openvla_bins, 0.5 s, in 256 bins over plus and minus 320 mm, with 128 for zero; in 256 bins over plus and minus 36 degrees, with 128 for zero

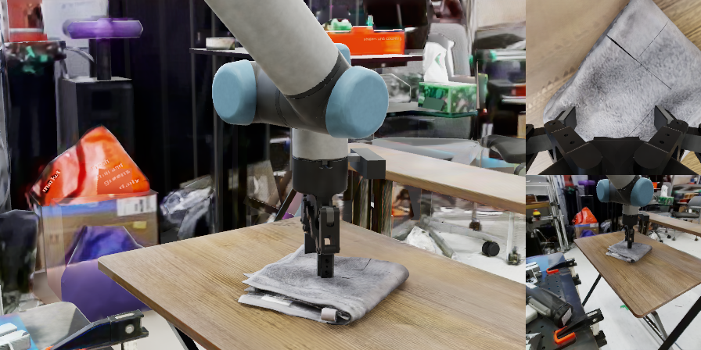R 77 125 976, 0 98 21, 12 21 -97, 85. Camera 362, 0 -98 -22

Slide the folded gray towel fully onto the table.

128 118 126 128 128 128 255
